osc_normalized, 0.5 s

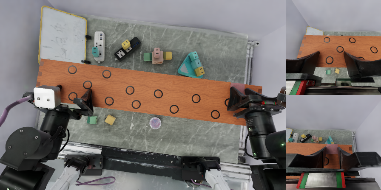R 351 -294 389, 94 -4 -34, -5 -100 -2, 44. L 343 215 387, 93 -9 -35, -10 -100 0, 91. Camera 298 8 853, 7 -1 -100, 2 -100 1

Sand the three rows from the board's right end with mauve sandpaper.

[0.022, 0.256, 0.038, -0.033, -0.046, -0.002, 0.37, 0.000, 0.000, 0.000, 0.000, 0.000, 0.000, -0.99]
